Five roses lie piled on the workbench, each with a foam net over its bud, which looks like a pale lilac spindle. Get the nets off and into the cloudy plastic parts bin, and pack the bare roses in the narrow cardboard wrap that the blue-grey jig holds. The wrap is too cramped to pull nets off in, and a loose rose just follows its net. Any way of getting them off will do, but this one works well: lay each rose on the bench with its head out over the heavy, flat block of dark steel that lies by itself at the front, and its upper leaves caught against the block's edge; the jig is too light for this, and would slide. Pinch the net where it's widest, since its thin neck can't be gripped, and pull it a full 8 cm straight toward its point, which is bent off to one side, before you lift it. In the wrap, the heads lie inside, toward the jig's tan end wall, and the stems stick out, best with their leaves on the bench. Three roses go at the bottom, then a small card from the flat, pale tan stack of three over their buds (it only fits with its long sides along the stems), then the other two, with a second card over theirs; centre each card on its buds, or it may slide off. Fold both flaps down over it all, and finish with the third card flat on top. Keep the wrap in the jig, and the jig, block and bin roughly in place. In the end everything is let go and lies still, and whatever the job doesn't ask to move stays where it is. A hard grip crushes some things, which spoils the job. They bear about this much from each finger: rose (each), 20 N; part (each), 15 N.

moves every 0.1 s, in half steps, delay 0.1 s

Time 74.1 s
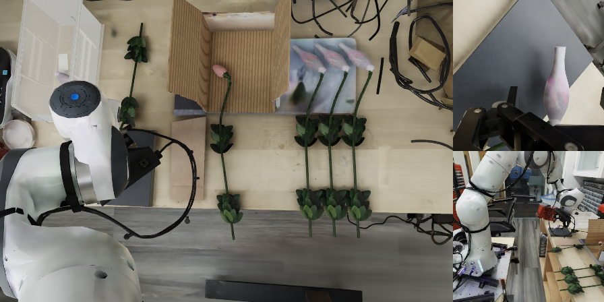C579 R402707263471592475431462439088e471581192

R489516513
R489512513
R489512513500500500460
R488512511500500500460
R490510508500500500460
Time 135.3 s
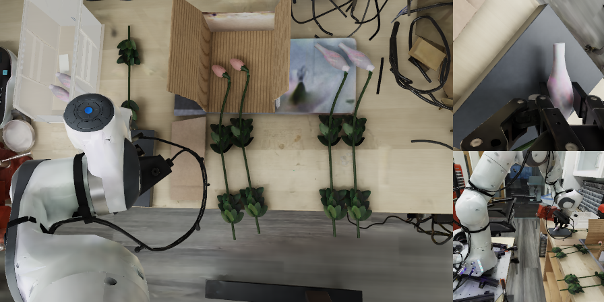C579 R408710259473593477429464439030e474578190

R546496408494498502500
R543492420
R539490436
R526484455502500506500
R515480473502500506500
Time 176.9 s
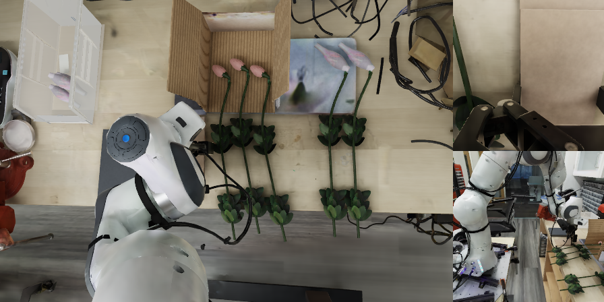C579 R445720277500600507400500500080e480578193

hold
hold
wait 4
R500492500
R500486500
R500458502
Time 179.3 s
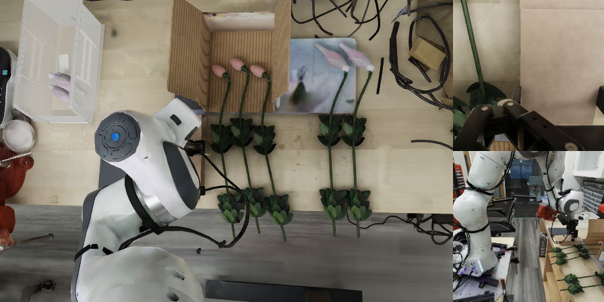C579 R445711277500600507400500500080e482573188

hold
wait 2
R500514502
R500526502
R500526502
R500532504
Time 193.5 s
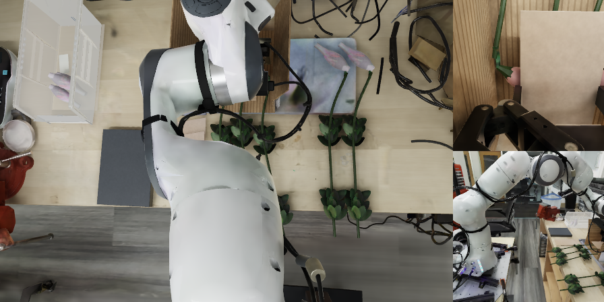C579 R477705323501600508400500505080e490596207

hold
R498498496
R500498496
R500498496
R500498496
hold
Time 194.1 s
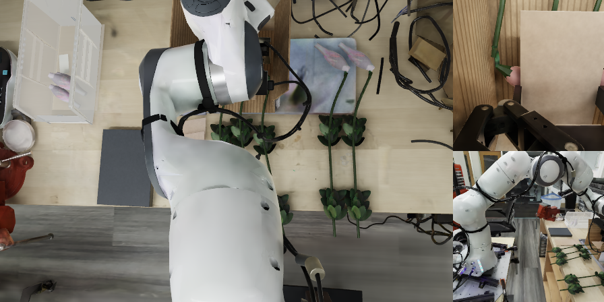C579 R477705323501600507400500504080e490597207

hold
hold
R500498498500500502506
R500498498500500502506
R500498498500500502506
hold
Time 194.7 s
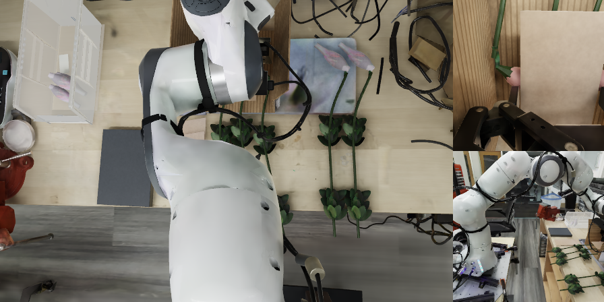C579 R477705323501600507400501504086e490597207

hold
hold
hold
hold
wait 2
R498482498
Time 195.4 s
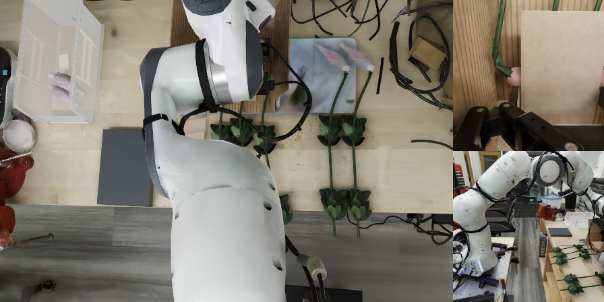C579 R477705323500600507400500505086e491596207

R498466498
R498450498
R500442494
R500440492
R500442492
R500432490
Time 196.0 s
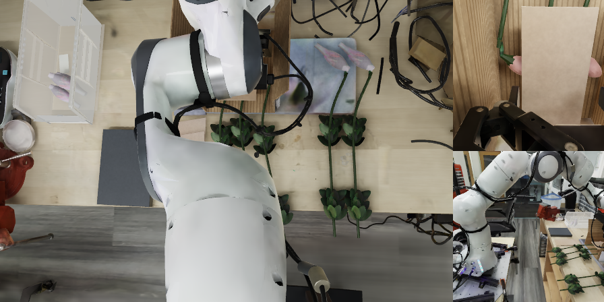C579 R477695324500600508400500505086e491592205

R499420488
R497404470496502498500
R494394452496504498500
R490390416494510496500
R487392384494516494500
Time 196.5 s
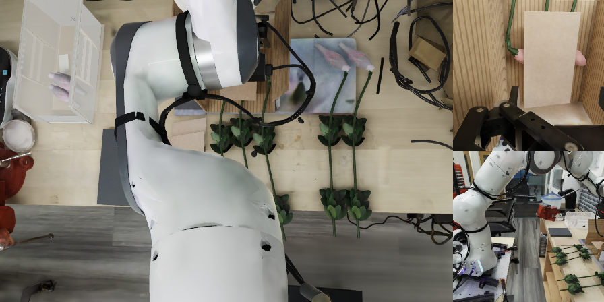C579 R477680321501600507400501505086e491584200

R490406350494518490500
R499418328493520488500
R528452315491518486500
R554482309491518486500
R593522332491512488460
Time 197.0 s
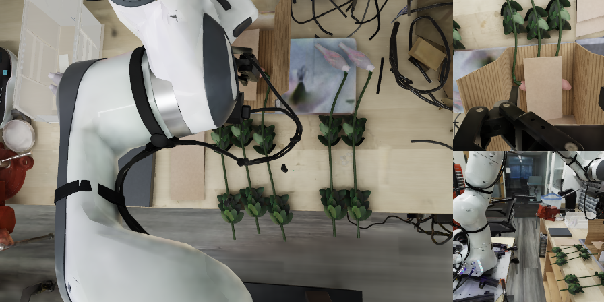C579 R475664299505600503401505514086e490566183

R618552357494506490460
R636574398496498494460
R643588426496490498460
R646592454496484502465
R643590472494482502475
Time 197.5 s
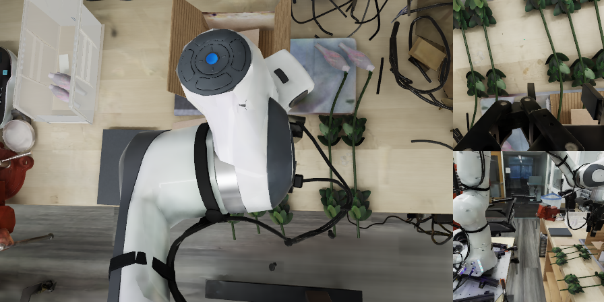C579 R496674276509599495402510515050e495558170

R628584486494480504484
R610582497496482504494
R588576506496484506500
R572572509498486506500
R551568512500490506500
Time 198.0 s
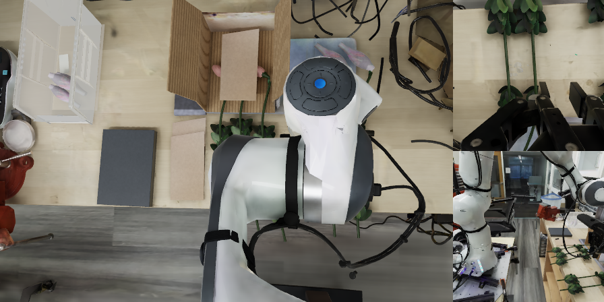C579 R519688270509599491401509505029e500560175

R535566515502492504500
R519548517502496504500
R509530518
R507516520
R507506522
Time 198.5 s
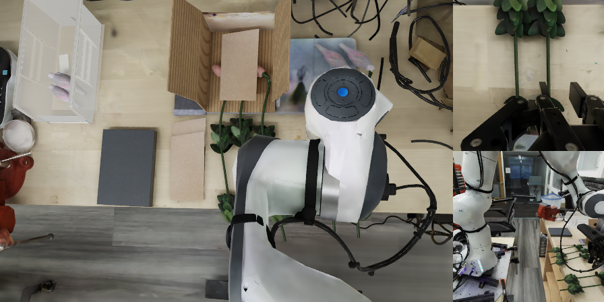C579 R524697269508599489400508501029e502564180

R507504522
R507504520
R507506516
R505508512
R502506508
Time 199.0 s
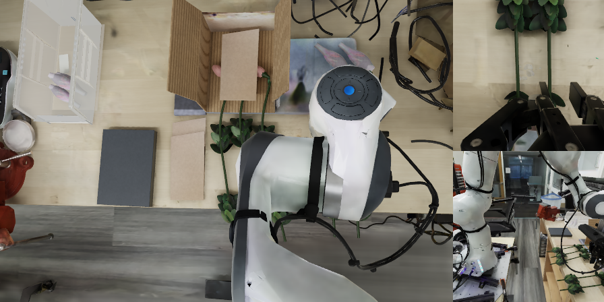C579 R525697271507599491400507501029e502564180

R498504504
hold
hold
R498498498
hold
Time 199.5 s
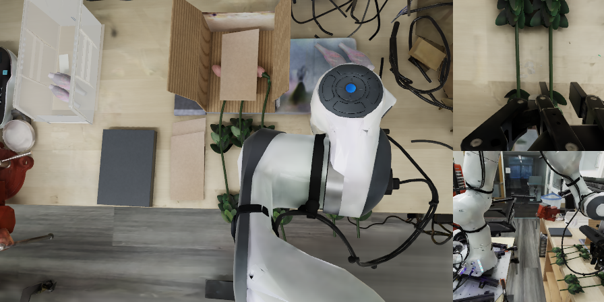C579 R525698272507599491400507501029e502565181

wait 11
R500524490
R501552482
R505576480
R507594480
R507600486
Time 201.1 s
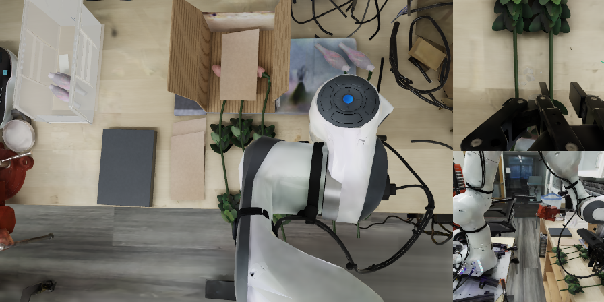C579 R525703270507599491400507501029e502566183

R508596492
R506570500
R506544504
R504520506
R504508510
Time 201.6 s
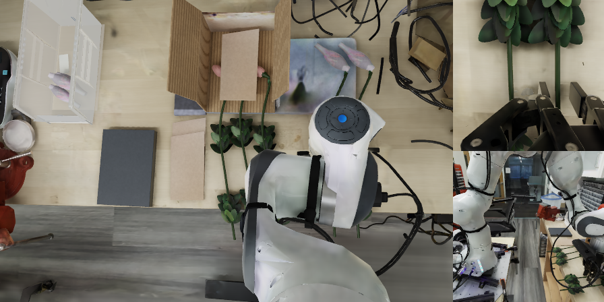C579 R526716267507599491400507501029e503571189

R502504510
R502504510
R502504508
R502506506
R502506504
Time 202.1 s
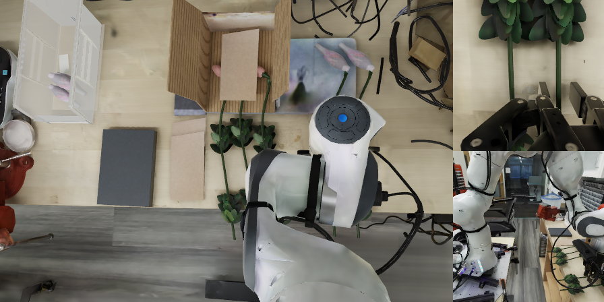C579 R526716268507599491400507501029e503571189

R502506502500498500477
R502504502500498500477
R500502500500498500479
R500500500500500500489
hold
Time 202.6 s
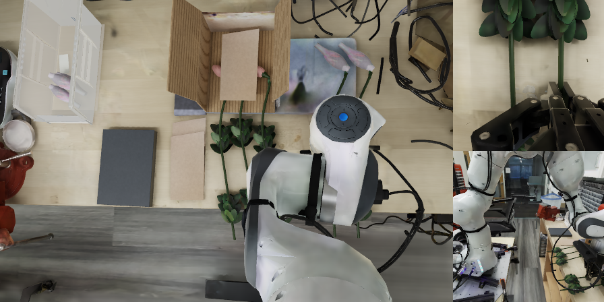C579 R526717268507599491400507500008e503572190

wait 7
R500482500
R500466500
R500438498
R500412494
R500422490
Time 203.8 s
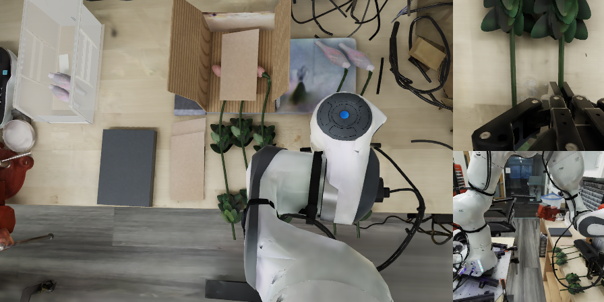C579 R526714270507599492400507501007e503571189

R499440488
R499466484
R501484480
R501494480
R501496484
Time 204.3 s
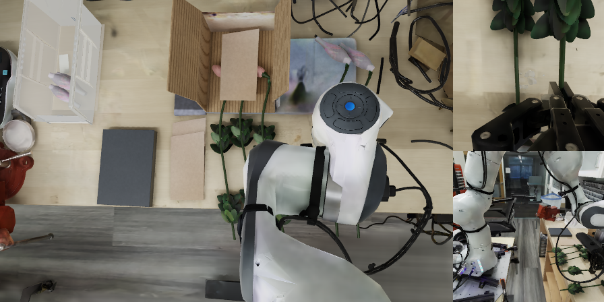C579 R526706270506599492400506501007e503567184

R502496490
R502496496
R502496500
hold
hold
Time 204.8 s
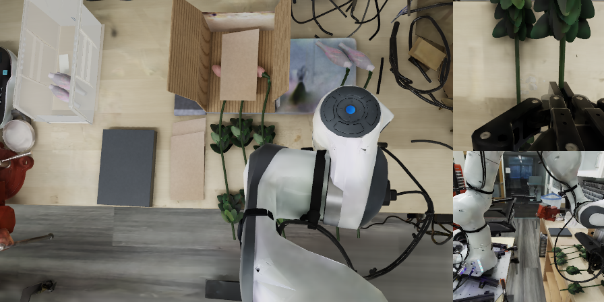C579 R526706268507599491400507501007e503566183

hold
hold
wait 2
R504468496502500502500
R508436490506502502500
R503388480516506503500
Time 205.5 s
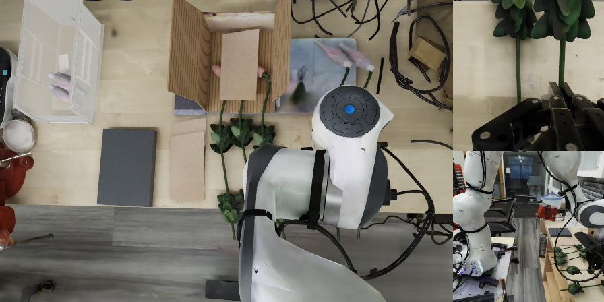C579 R527704268507599491400507501007e502565181

R493354468528510507500
R474332457536510510500
R458324452545510514500
R430332459547494512500
R412342466546478508500
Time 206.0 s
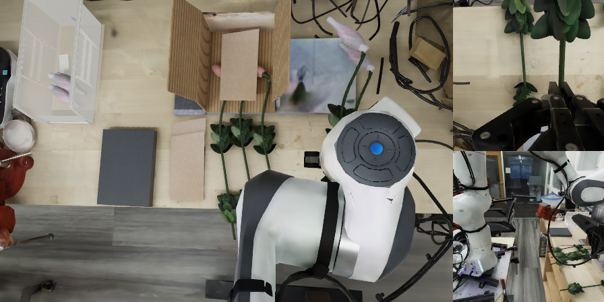C579 R525678265505600508400504505007e501554161

R385370485538452500500
R368396502532432493500
R363428520523418483500
R365450534517410477500
R374468545511406472500
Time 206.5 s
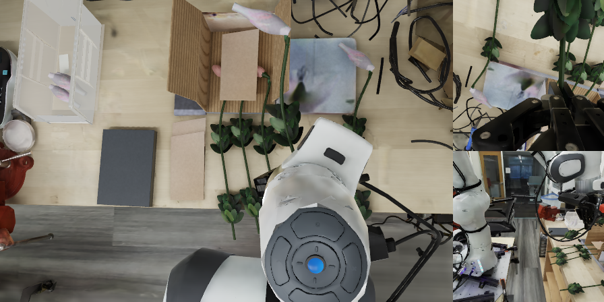C579 R501655264501596528407511465007e498549137

R380478555507404468500
R383480565505404466500
R383484575503404466500
R381492579501404466500
R379496583497404466500
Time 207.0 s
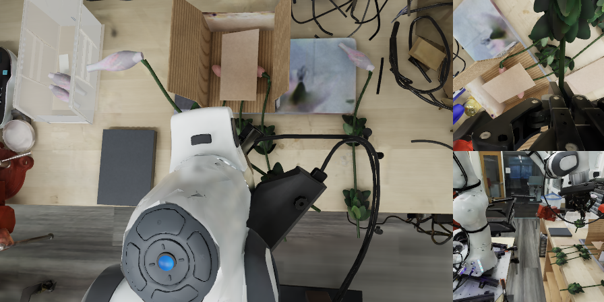C579 R480650269502595532443527423007e496549138

R378502585496404464500
R374504588494404464500
R372508590495404466500
R370510590493404466500
R370516592493404468500
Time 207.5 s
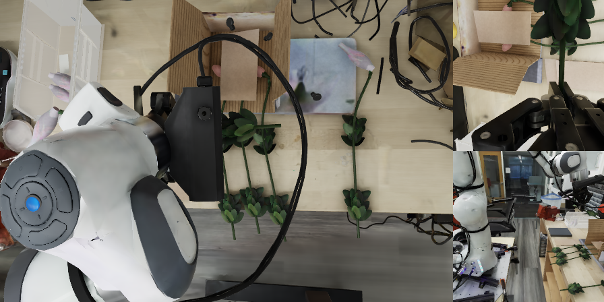C579 R458649279504595532505532405007e491551151

R368520594491404468500
R368532598489404470500
R366540600489402472500
R368560606485404479500
R373578612483406483500
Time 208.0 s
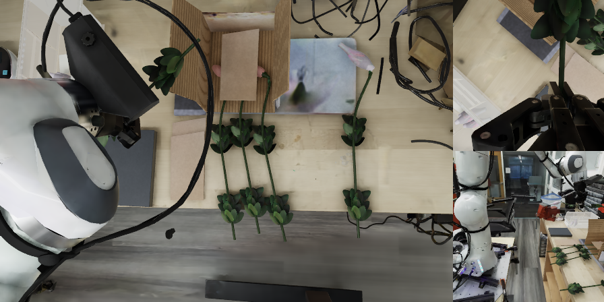C579 R436652290505595529565519426007e484558168

R389606617480414491500
R403630620478422499500
R425652619474434507500
R441666617473446515500
R455670608473458521500
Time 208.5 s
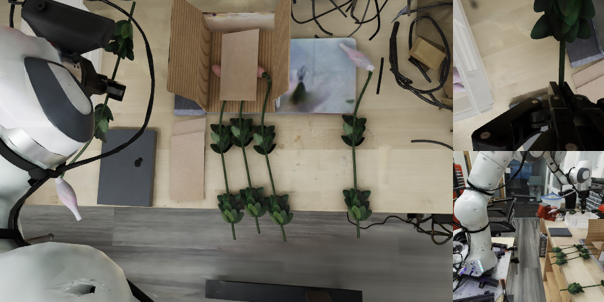C579 R421671304502598518594504467007e477577190

R462672600473468527500
R465660582477478527500
R469650565481484527500
R472628545487490525500
R473612529491496522500
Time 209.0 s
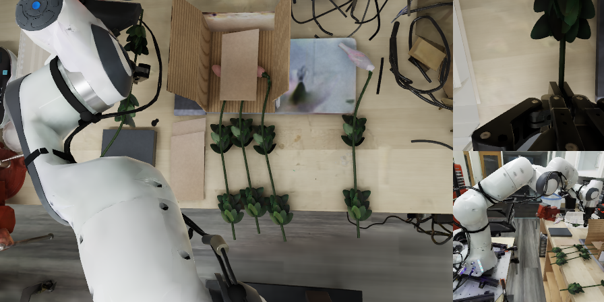C579 R419700316495600503599505485007e473607207

R477592517495500520500
R476576507497500518500
R476550507499500516500
R476528511501502516500
R478516509499502514500
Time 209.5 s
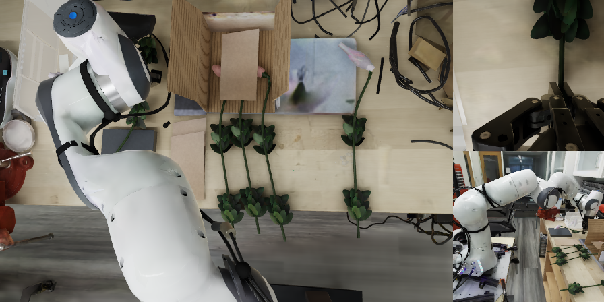C579 R418715317492600501599508487007e472621210

R478512509499502514500
R480512509499502514500
R480514509499502514500
R486514509499502512500
R492510508500502508500
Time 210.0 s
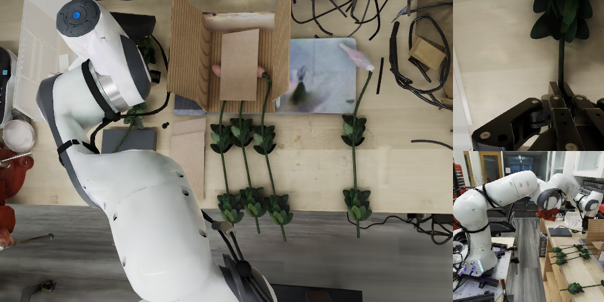C579 R416715317489599500599511487007e472622210

R496506506
R498500504
R500496502
R500496500
hold
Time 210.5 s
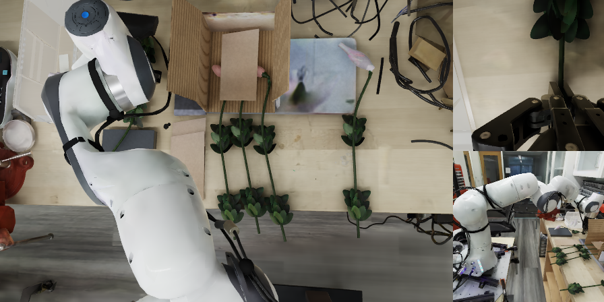C579 R416717318486599501598514486007e472625210

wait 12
R502496498
R502496498
hold
hold
R504500502
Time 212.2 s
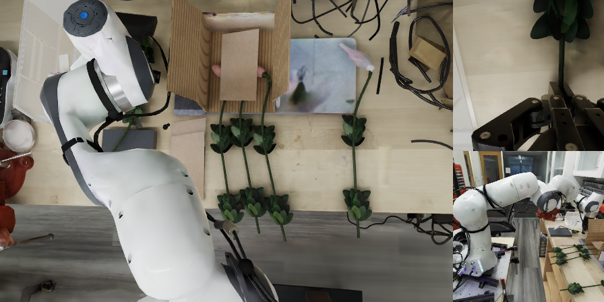C579 R415716318486599500598514486007e473624210

R504502502
R504502502
R504502502
hold
hold
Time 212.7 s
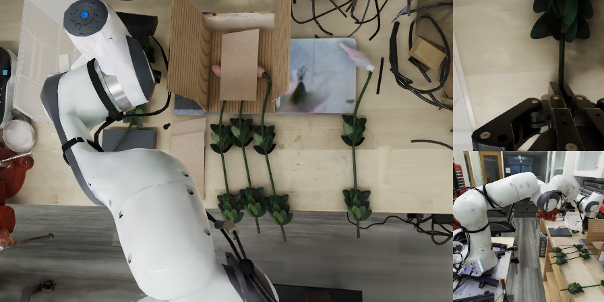C579 R416716318486599500598514486007e473624210

hold
hold
R498500500500500500522
R498500500500500500522
R498500500500500500521
R498500500500500500511
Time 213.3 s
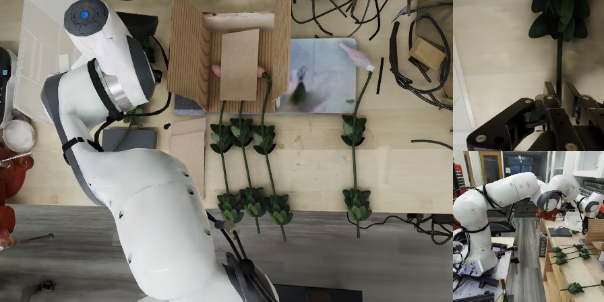C579 R416716318486599500598514486022e473624210

hold
hold
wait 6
R504468500
R508436500
R503400484496514494500
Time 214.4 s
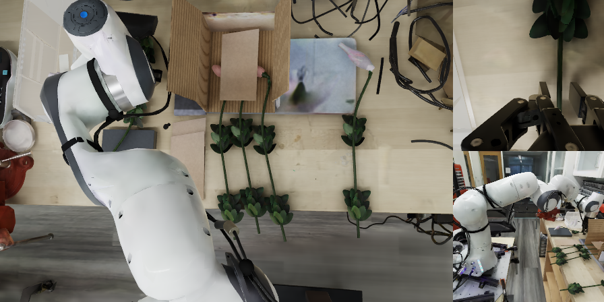C579 R415714319486599501598514486029e472621210

R503376466492526490500
R493378434487552483500
R484388411483572477500
R490416396481588479500
R497440394481598483500
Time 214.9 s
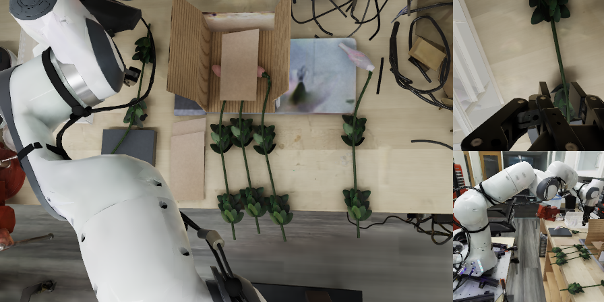C579 R412694313492600500592508462029e471609207

R513462395482602491540
R528474399482604497540
R532480403482606499540
R530482403484606499540
R524484401482606499540
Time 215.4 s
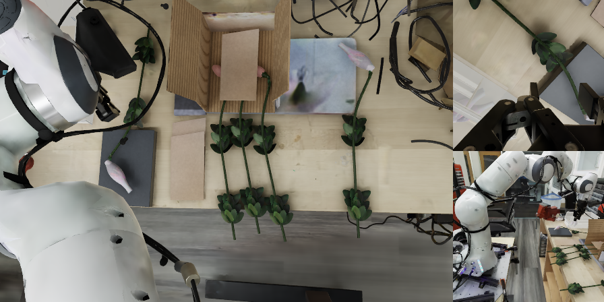C579 R410687298494600493552497414053e471592200

R520486399482606499531
R518490401480606499521
R518494403478604499512
R520500407474602499500
R520506411472600501500
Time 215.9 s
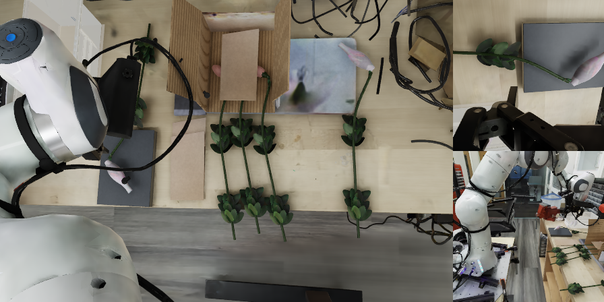C579 R411686282486598485489484402088e474580192

R519512421472590501500
R517516429472582501500
R515518439474570501500
R512520445476562501500
R506528456482546501500
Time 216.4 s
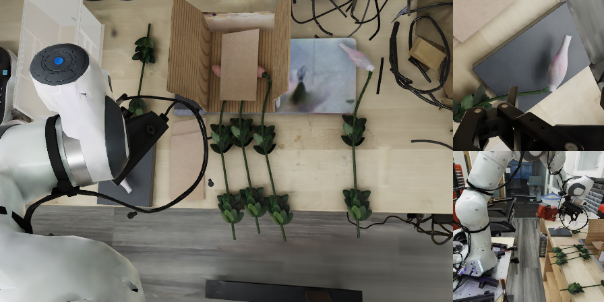C579 R413689270476594477443467425088e476574188

R500536462486534501500
R499528474492522500500
R499516484496514500500
R498506494498510500500
R498500498500506500500
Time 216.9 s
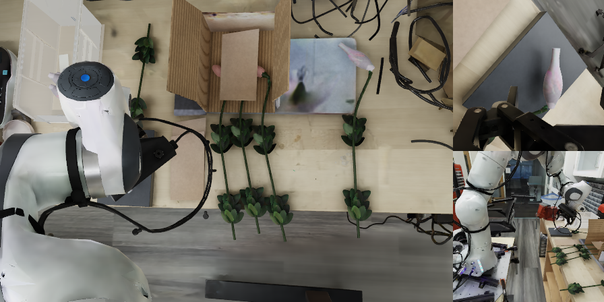C579 R414694264472592474432462437088e476573187

R496498498
R498498496
R498498496
R500498496
R500496498
